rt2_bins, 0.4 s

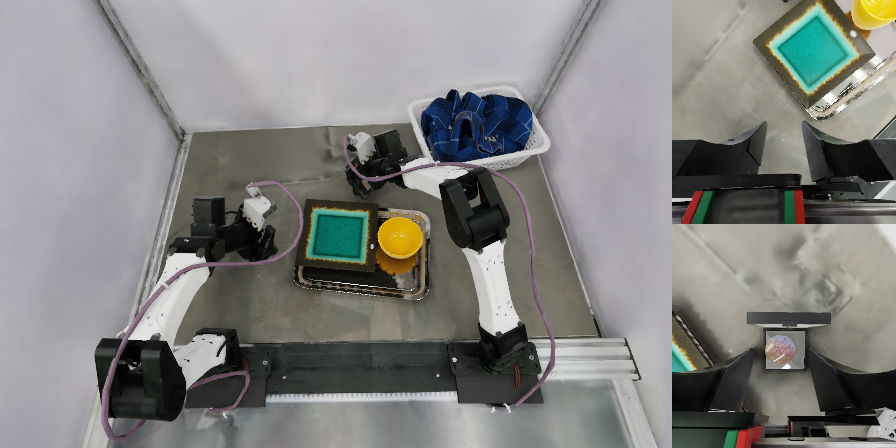R 510 -36 19, 49 53 -69, 74 -67 2, 83. L 264 220 120, 52 -54 -66, -70 -71 2, 57. Camera -167 7 938, 50 4 -86, -1 -100 -5

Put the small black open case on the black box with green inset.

0 128 128 123 128 128 128 8 128 128 128 128 128 128 88
